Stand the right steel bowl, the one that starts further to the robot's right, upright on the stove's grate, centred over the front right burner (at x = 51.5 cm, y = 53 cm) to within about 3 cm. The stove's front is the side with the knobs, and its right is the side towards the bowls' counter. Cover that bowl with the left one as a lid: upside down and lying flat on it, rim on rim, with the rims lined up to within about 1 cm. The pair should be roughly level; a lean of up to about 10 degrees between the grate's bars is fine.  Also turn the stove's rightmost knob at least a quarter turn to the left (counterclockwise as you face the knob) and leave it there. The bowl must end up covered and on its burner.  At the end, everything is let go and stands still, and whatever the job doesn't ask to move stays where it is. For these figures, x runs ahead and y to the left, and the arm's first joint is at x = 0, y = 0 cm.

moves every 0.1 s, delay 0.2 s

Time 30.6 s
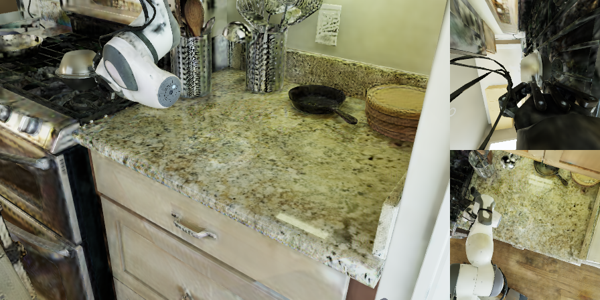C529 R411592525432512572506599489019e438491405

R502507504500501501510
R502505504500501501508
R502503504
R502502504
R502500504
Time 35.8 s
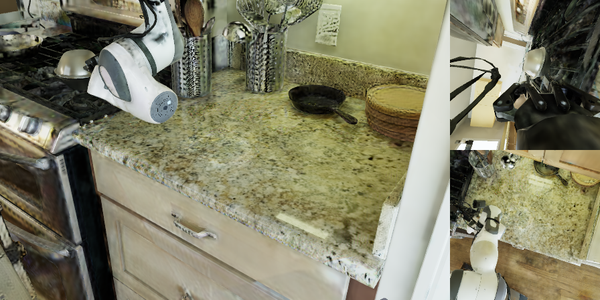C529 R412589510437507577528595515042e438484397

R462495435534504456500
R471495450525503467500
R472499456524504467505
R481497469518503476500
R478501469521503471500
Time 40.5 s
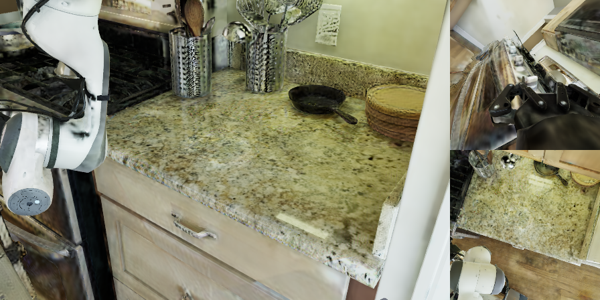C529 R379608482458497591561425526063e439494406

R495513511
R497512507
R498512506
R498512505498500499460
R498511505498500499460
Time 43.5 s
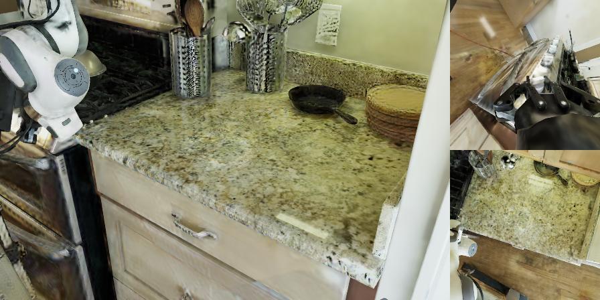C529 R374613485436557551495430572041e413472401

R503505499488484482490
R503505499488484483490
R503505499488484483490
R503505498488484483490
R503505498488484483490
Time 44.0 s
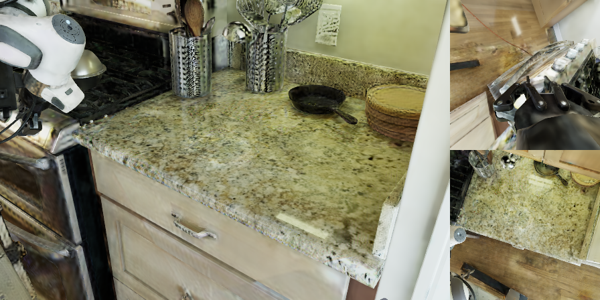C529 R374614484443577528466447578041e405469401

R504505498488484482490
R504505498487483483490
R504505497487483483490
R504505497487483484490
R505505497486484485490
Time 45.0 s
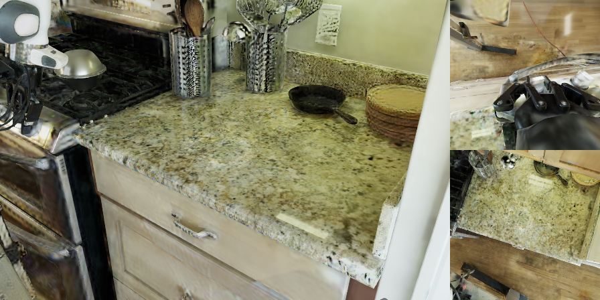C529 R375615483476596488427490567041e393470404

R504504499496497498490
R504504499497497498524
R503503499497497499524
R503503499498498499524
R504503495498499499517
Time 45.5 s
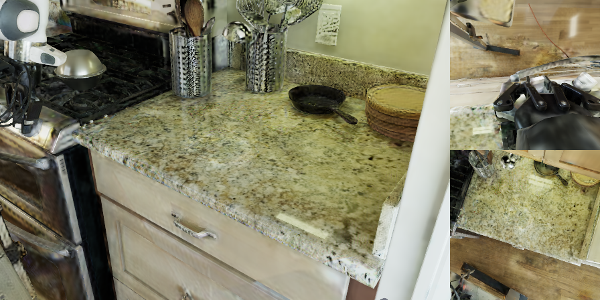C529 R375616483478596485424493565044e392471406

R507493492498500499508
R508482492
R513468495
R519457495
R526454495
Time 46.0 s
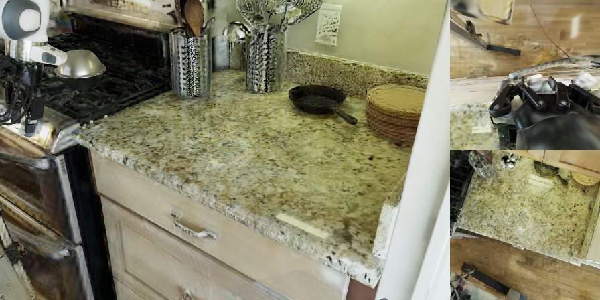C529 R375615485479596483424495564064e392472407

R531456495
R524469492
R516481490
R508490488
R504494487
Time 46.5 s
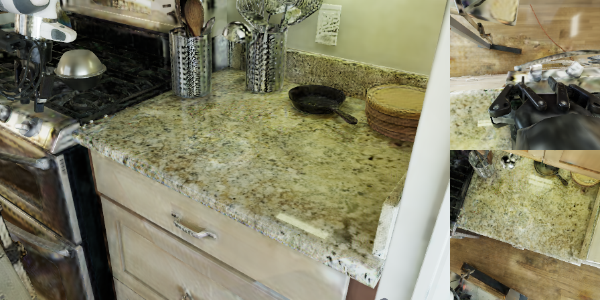C529 R382603488480596483425495565064e393469402

R503495487
R503495488
R503495488
R503495490
R502495492
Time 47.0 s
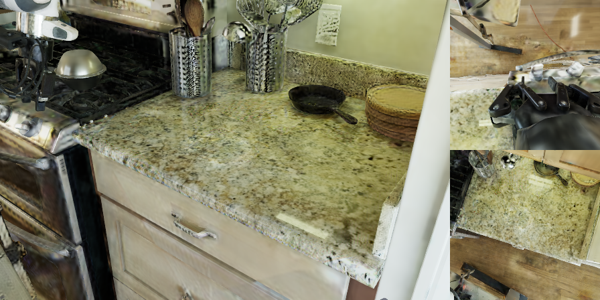C529 R383603487480596483424496565064e394468401

R500497495
R499499498
hold
R499502502
R499502503
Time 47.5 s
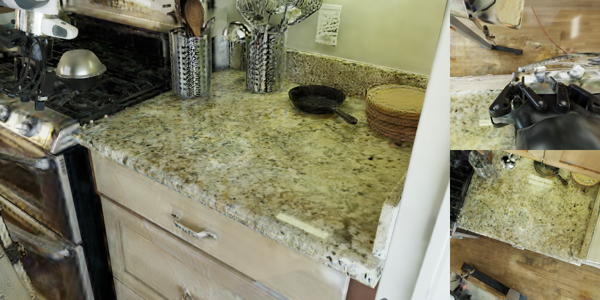C529 R384601484479596483424495564064e394466399

R500502503
R500502503
R500502503
R500502503
R500502503
R500502503
R500502503
R500502503
R500502503
R500502503
R500501503
R500501503
R500500502
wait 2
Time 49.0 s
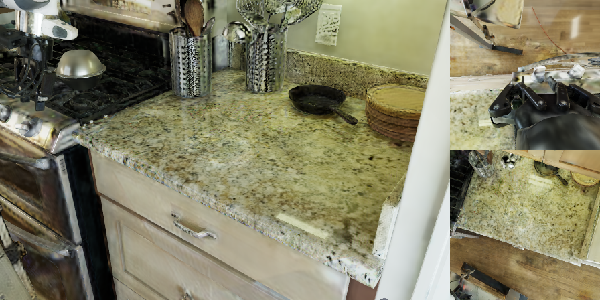C529 R384601484479596483424495564064e394466399

hold
hold
hold
hold
hold
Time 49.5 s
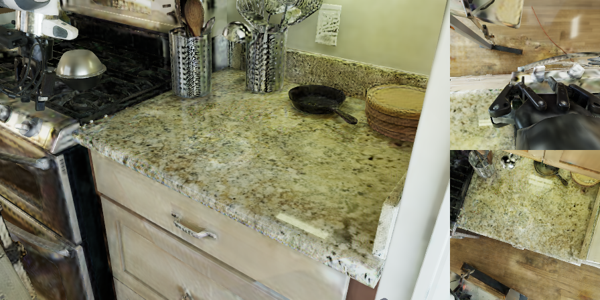C529 R384601485479596483424495564064e394467399

done
